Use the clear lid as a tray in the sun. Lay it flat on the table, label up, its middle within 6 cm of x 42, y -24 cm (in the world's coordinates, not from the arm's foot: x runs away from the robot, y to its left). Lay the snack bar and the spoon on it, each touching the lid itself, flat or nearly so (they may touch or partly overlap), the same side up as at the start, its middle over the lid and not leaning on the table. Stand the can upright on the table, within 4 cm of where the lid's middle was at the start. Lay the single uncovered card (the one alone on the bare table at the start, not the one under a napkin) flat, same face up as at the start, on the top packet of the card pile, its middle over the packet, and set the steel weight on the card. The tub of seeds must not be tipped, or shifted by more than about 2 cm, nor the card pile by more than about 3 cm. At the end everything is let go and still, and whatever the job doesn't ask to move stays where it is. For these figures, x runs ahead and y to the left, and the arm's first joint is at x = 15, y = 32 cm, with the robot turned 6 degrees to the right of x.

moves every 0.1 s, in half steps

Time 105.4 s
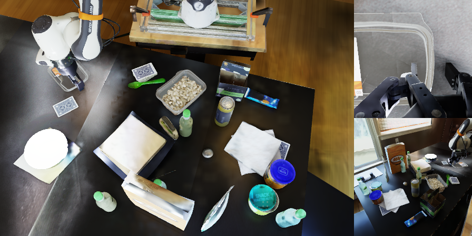C563 R395749411500600500568500427044e462600456

R501498503
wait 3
R502454501502502501500
R502410501502504501500
R494390478502510501534
R495384458501514498534
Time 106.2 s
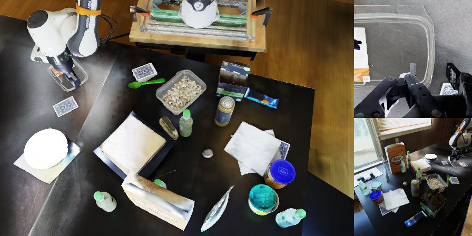C563 R392741410498600499568501426051e464598457

R496408435502518497531
R497438417503520495523
R503468432503516495514
R499486434503516495506
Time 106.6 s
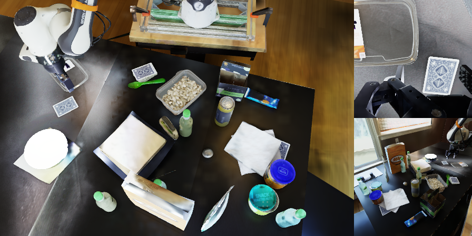C563 R390731400497600499564501423079e467595455

R493496440503516495500
R489500443502516497500
R491500453502514497500
R494504459502514497500
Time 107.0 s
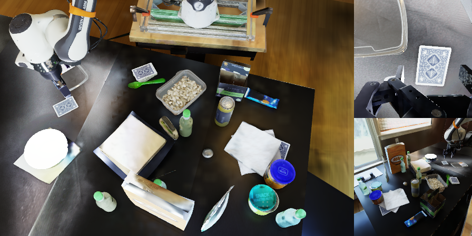C563 R389732394497600499562501421079e466598452

R495506465503514495500
R496506467503514495500
R497506470503512495500
R498504471502512497500
